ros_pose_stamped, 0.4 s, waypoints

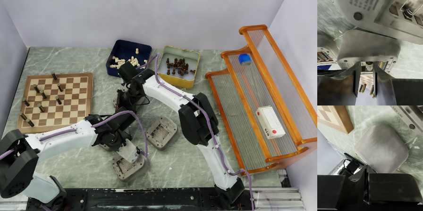R 292 115 81, -18 58 -79, -10 -81 -57, 0. L 239 122 60, 30 -13 -95, -75 58 -31, 23. Camera -171 -6 968, 51 -5 -86, -2 -100 5
right_pose: {position: {x: 0.2922, y: 0.1148, z: 0.0810}, orientation: {x: -0.947, y: 0.022, z: 0.100, w: 0.304}}
right_gripper: {position: 0.0000}
left_pose: {position: {x: 0.2388, y: 0.1218, z: 0.0603}, orientation: {x: -0.442, y: 0.882, z: -0.125, w: 0.105}}
left_gripper: {position: 0.0232}

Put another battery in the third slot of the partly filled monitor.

right_pose: {position: {x: 0.2934, y: 0.0976, z: 0.0566}, orientation: {x: -0.953, y: 0.024, z: 0.099, w: 0.285}}
left_pose: {position: {x: 0.2428, y: 0.1295, z: 0.0896}, orientation: {x: -0.443, y: 0.874, z: -0.164, w: 0.116}}
left_gripper: {position: 0.0287}
